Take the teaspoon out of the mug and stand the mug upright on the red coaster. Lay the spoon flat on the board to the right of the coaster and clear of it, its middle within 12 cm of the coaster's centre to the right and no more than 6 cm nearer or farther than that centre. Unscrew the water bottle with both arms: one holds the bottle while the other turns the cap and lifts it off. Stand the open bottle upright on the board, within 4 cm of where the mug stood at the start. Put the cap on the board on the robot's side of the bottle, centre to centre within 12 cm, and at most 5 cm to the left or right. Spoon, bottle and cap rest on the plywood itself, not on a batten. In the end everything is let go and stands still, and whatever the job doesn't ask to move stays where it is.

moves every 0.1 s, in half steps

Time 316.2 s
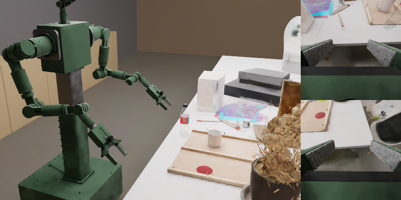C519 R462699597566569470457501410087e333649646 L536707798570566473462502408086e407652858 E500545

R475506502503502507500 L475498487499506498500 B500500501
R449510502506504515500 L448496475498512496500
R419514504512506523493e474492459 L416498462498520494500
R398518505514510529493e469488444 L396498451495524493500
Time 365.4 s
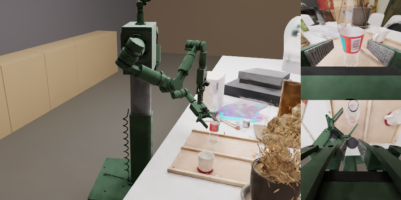C519 R575659704499600500462499408029e531619665 L597697696543537418411500453085e515649828 E500545

L453490598
R500532502 L473486612
R500564502 L496482615
R498598496 L509480614
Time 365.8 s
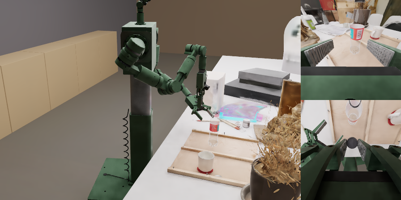C519 R575668705499600500462500408029e528622664 L593693720543537418412500453085e511651852 E500545

R498622496e464548468 L517480613
R496630496 L516484589
R495630495 L512488565
R495630495 L506494534
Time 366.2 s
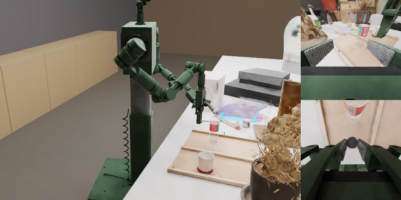C519 R575696705500600500462500408029e521631659 L596690736543537418411500453085e514647869 E500545

R496630496 L503500508
R496622496
R496614496
R496580496
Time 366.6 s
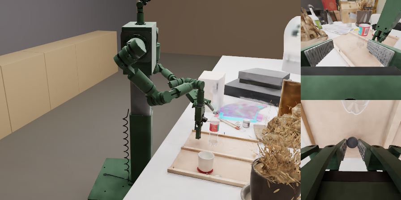C519 R575721705499600500461500408029e516635658 L597690737543537418411500453085e515647870 E500545

R496550496
R498532500 Le491504495
R498522500 Le489504495
R498510500
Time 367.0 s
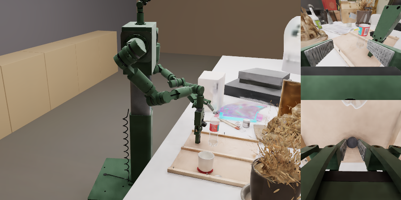C519 R575727704499600500461499408029e515635659 L597690737543537418412500453085e514647869 E500545

hold
hold
hold
hold
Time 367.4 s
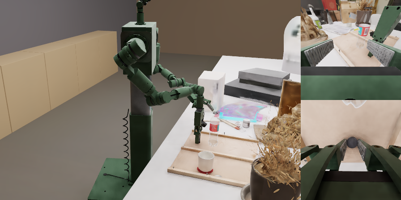C519 R575727704499600500461499408029e515635659 L597690737543537418411500453085e514647869 E500545

hold
R500500500502502500519
R500500500502502500519
R500500498500500500516
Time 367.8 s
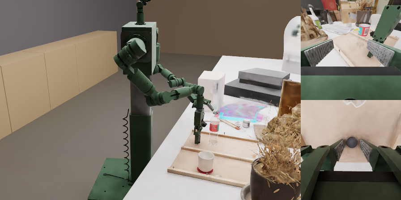C519 R575727705499600500461500408044e515636659 L597690737543537418411500453085e514647869 E500545

R500500500500500500505
hold
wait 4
R498474500
R496448500
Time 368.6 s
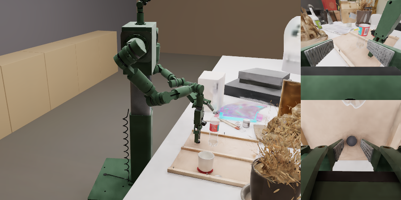C519 R574723705499600500461500408046e514636658 L597690737543537418411500453085e514647869 E500545

R477428489
R457414473
R439422461
R430432454
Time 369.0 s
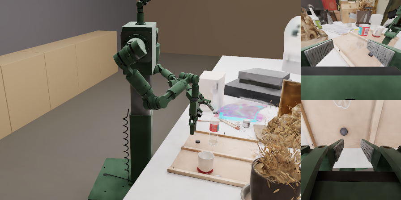C519 R564706698499600500461500408046e510640652 L597690737543537418412500453085e514647869 E500545

R443448460
R461462472
R480482486
R496496496
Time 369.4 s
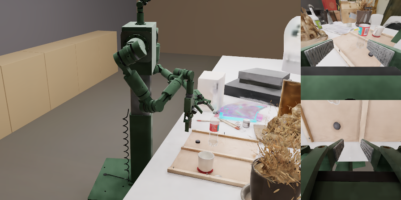C519 R557700693499600500461500408046e505643648 L597690737543537418412500453085e514647869 E500545

hold
hold
hold
hold
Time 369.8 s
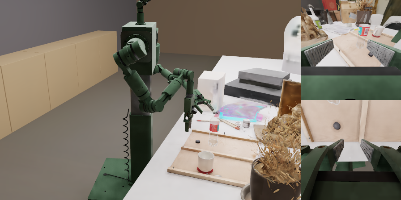C519 R557700693499600500461500408046e505643648 L597690737543537418412500453085e514647869 E500545

hold
hold
hold
hold
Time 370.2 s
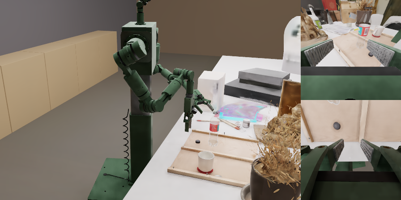C519 R557700693499600500461500408046e505643648 L597690737543537418412500453085e514647869 E500545

hold
hold
hold
hold
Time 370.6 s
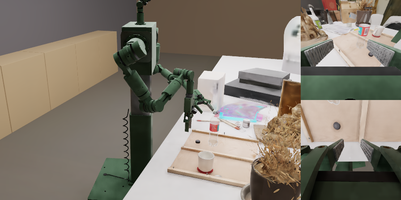C519 R557700693499600500461500408046e505643648 L597690737543537418412500453085e514647869 E500545

done
